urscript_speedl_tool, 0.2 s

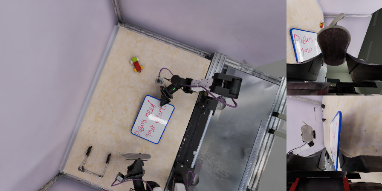R 120 1043 -5, -77 31 -55, 12 93 36, 44. L -24 921 -323, -23 -1 97, -1 -100 -1, 82. Camera 1126, 0 100 4, 100 0 0

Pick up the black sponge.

speedl(in_tool([-0.026, 0.015, 0.038, -0.62, -0.01, -0.39]), a=5) # right
rq_move(74) # right
speedl(in_tool([-0.006, 0.001, 0.012, 0.00, 0.00, 0.00]), a=5) # left
rq_move(33) # left
